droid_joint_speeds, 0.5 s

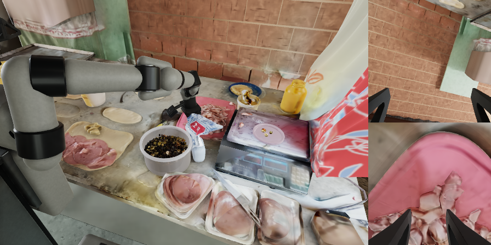R joints -72 36 -82 -42 -22 -35 -50, 523 -344 46, 9 -11 -99, 75 66 0, 37. L joints 34 68 128 -141 18 -47 -79, 273 257 444, 94 5 -35, -16 94 -29, 89. Camera -285 -588 681, 75 26 -61, 33 -94 0

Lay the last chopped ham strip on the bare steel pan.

[0.07, -0.06, 0.03, 0.07, -0.06, 0.00, 0.03, 0.72, 0.00, 0.00, 0.00, 0.00, 0.00, 0.00, 0.00, 0.01]
